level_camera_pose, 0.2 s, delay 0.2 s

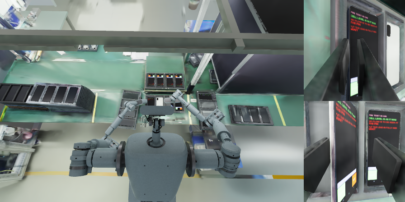R 228 1284 582, 15 93 34, 99 -15 -1, 53. L -47 1317 589, 54 74 40, 81 -59 -2, 9. Camera 1359, 1 91 42, 100 -1 0
R557821396515593534599485499053 L488829397554574540581441498009

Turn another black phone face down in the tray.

R558819396515593534599484499026 L488830397553575539582443499010
